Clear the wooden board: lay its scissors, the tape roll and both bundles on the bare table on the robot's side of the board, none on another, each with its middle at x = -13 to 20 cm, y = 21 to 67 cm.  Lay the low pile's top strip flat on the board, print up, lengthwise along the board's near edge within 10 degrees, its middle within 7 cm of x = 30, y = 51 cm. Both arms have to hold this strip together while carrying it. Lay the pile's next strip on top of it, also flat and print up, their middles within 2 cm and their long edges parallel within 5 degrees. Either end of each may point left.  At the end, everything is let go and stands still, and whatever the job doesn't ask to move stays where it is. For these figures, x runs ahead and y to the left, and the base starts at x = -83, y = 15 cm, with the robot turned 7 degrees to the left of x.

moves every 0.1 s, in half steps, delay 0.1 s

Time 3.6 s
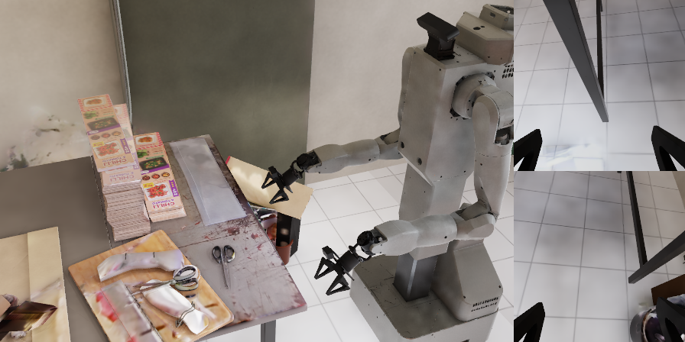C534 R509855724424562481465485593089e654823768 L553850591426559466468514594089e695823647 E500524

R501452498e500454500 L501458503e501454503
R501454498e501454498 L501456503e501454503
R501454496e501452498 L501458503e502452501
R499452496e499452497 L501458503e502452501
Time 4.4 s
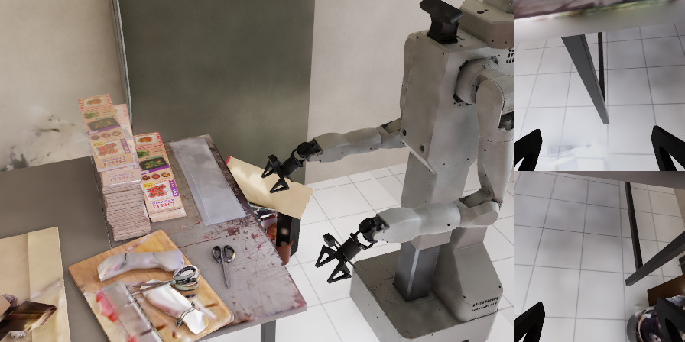C534 R509841724424562481465485593089e654809768 L553836591426559466468514594089e695809647 E500524

R501454498e500454500 L501458503e502454501
R499454497e498454499 L502458501e502454501
R499452496e498452499 L501458503e501452503
R499452496e499452497 L501456503e502452501
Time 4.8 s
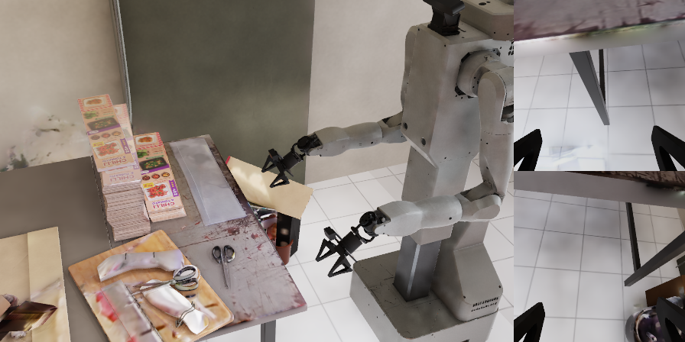C534 R509834724424562481465485593089e654802768 L553829591426559466468514594089e695802647 E500524

R501452498e501454498 L501454503e500454500
R501454498e501454498 L502456501e500454500
R501454498e500454500 L500456500e500454500
R499452497e498454499 L500456500e500454500
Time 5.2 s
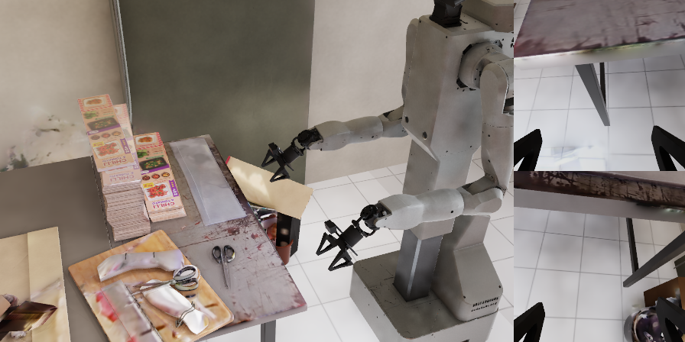C534 R509827724424562481465485593089e654795768 L553822591426559466468514594089e695795647 E500524

R499452497e499454497 L500454500e500454500
R499452496e499454497 L502454501e500454500
R501454496e501452498 L502456501e502452501
R501466498e500464500 L502468501e500464500
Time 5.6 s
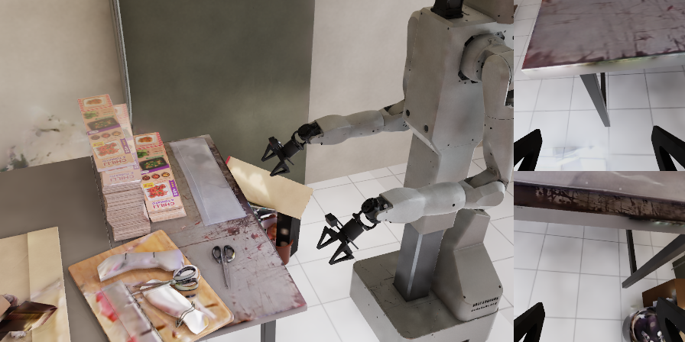C534 R509820724424562481465485593089e654789768 L553815591426559466468514594089e695789647 E500524

R501480498e500480500 L500480500e499480502
R499490497e499490497 L501492498e500490500
R499494497e499494497 Le500494500
R499496497e499496497 Le502496501
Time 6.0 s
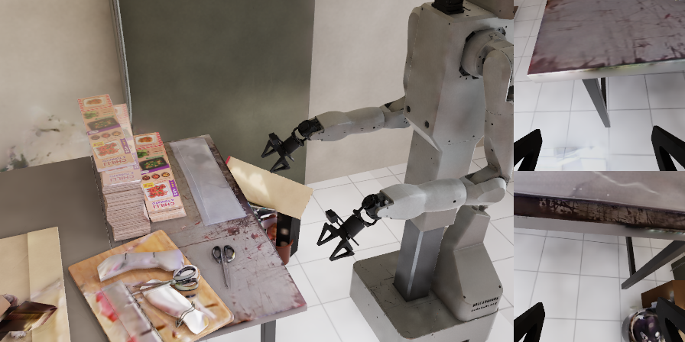C534 R509817724424562481465485593089e654786768 L553813591427559466468514594089e695786647 E501530

R501496498e500496500 Le502496501
R501496498
R500496500
hold
hold
R500496500
R501496498
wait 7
E515662
E515662
E508620
E501545
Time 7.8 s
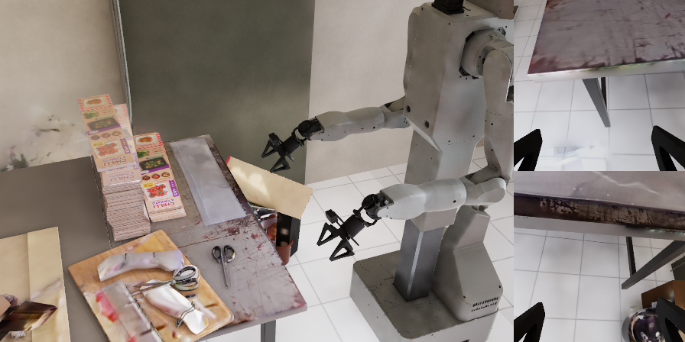C534 R509817724424562481465485593089e654786768 L553813591427559466468514594089e695786647 E503550

E500506
hold
hold
R506492511504494501500 L506490496501502498500
R513486522510488502500 L509484493501502496500
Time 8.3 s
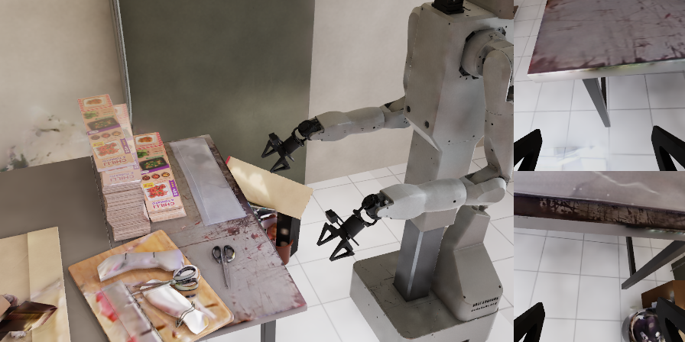C534 R509817723424562480464485592089e654786771 L553813591427560466469514594089e695786646 E503557

R527474556520476504500 L520466482503506493500
R539464585529466508500 L530454473504510489500
R550456606537458511500e514442695 L540442460503512486500
R559452616542450513500e514416717 L543442457503510486500
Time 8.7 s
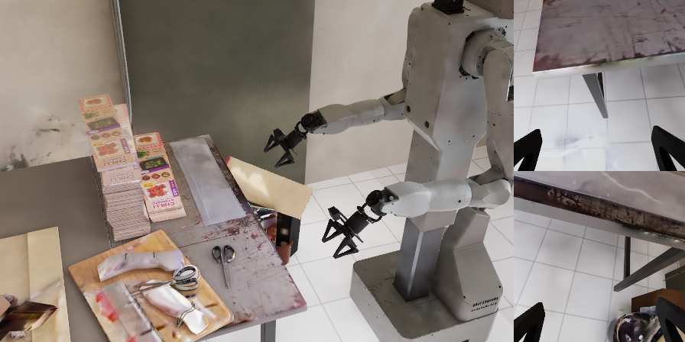C534 R514812733426562476451474583089e655782787 L558806587430566473476513596089e698784638 E503557

R569444623549442513500e515372730 L542444461506510485500
R578436633552434515500e513344745 L549452464505510483500
R564448608545446512500e510366700 L528460474502508490500
R566454609546444510500e509362696 L537456472502510486500e561380279
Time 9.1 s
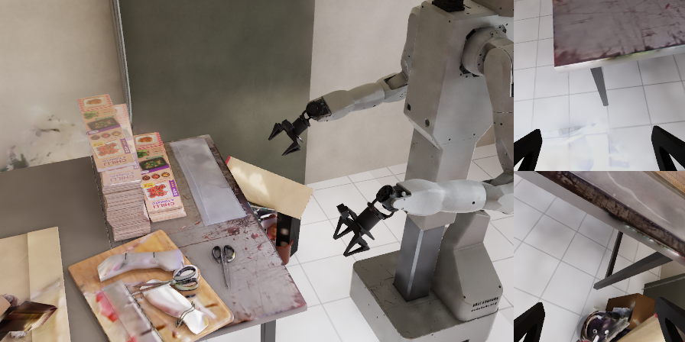C534 R520806744427562471438459567089e656771810 L563798581433571479480511597089e703778621 E503557

R561462594540450508500e505374668 L534464475501510487500e549392309
R562458596542448508500e508362663 L546448460503512482500e550366291
R554462580536456508500e504376635 L541454463502510484500e539374317
R553462582536456508500e506372625 L548438455504512480500e539350307
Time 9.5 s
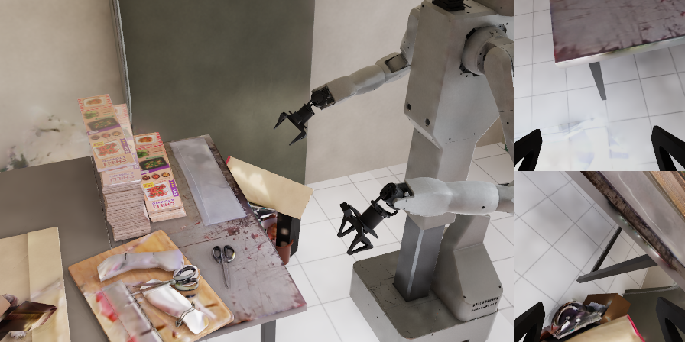C534 R527801757431564467429446545089e657756830 L567796580435574483485509598089e709768603 E503557

R547468566530462506500e505388601 L542446461502510484500e531362333
R544472563528466505500e506392587 L549436453504512480500e532340330
R539478552523472503500e507406568 L542446459502510484500e524356354
R547474566528466505500 L549434453503512482500e525344359
